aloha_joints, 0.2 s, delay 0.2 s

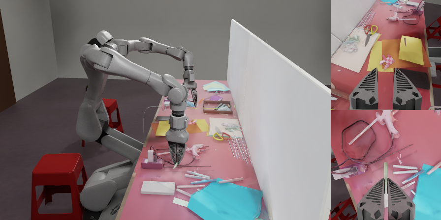R joints 59 -70 -152 -94 26 -28 62, 462 -470 77, -1 0 -100, 96 -28 -1, 8. L joints -16 79 95 -102 -35 29 -63, 501 268 106, 9 -46 -88, -97 -25 4, 59. Camera 542 -1766 810, -10 93 -34, 99 10 0
[-0.275, 1.373, 1.656, -1.776, -0.619, 0.502, -1.105, 0.50, 1.033, -1.218, -2.658, -1.641, 0.461, -0.486, 1.075, 0.06]

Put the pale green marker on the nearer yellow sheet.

[-0.275, 1.373, 1.656, -1.776, -0.619, 0.502, -1.105, 0.50, 1.046, -1.220, -2.661, -1.682, 0.469, -0.518, 1.060, 0.00]
